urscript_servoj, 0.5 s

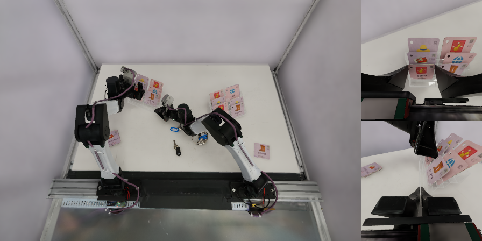R joints 44 140 76 61 -19 -1, 406 161 39, 45 89 -5, 89 -45 2, 0. L joints 4 111 61 28 26 11, 520 273 87, 84 -39 -38, -43 -90 -2, 78. Camera -179 11 941, 50 2 -87, 2 -100 -1
servoj([0.7607, 2.4448, 1.3260, 1.0693, -0.3352, -0.0166]) # right
rq_move(255) # right
servoj([0.0637, 1.9373, 1.0721, 0.4969, 0.4579, 0.1855]) # left
rq_move(35) # left

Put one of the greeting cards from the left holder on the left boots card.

servoj([0.7668, 2.4592, 1.3286, 1.0309, -0.3382, -0.0193]) # right
servoj([0.0487, 1.7482, 1.3649, -0.1079, 0.3282, 0.1277]) # left
rq_move(50) # left
